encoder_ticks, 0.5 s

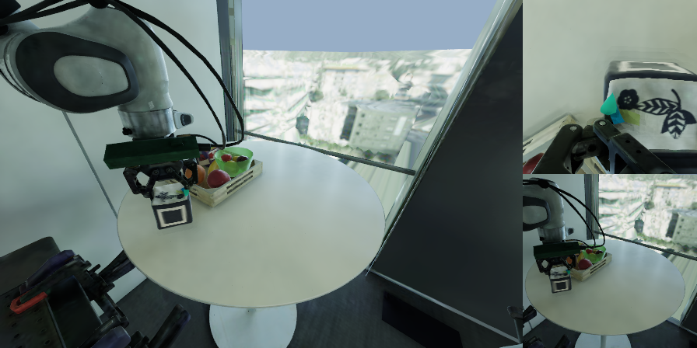R joints 1 -2 0 -156 1 154 -57, 406 9 98, 0 1 -100, -84 54 0, 70. Camera 240 -365 377, 72 48 -50, 57 -82 3
2055,2028,2049,276,2065,3802,1401,70

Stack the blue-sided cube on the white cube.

2095,2039,2105,401,2056,3687,1688,30
